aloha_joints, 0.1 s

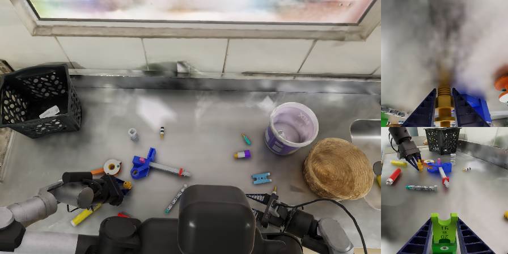R joints 48 -61 -13 -131 37 -49 -17, 194 -174 108, 40 89 -23, 91 -42 0, 36. L joints 128 107 91 -133 109 15 -43, 248 275 12, 25 -39 -88, 84 55 0, 27. Camera 7 32 1181, 40 0 -92, 3 -100 1
[2.232, 1.867, 1.590, -2.314, 1.900, 0.256, -0.756, 0.26, 0.835, -1.066, -0.231, -2.281, 0.651, -0.851, -0.299, 0.35]

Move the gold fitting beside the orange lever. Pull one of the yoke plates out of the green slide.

[2.232, 1.867, 1.590, -2.314, 1.900, 0.256, -0.756, 0.00, 0.870, -1.075, -0.284, -2.315, 0.634, -0.850, -0.278, 0.00]
